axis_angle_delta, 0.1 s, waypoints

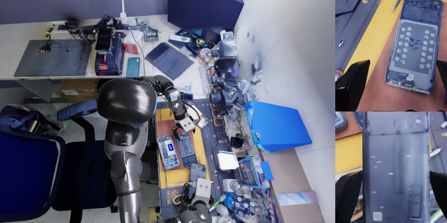R 255 -201 80, 8 50 -87, 98 -17 -1, 71. L 222 31 58, 33 -60 -73, -88 -48 0, 77. Camera 135 -167 800, -1 40 -92, 100 2 0

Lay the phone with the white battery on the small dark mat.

right position: 0.0 0.0 0.0; rotation: -0.31 0.82 0.48 0.3; gripper: 3.0
left position: 1.6 4.8 1.0; rotation: -0.23 -0.55 0.80 8.9; gripper: 7.8
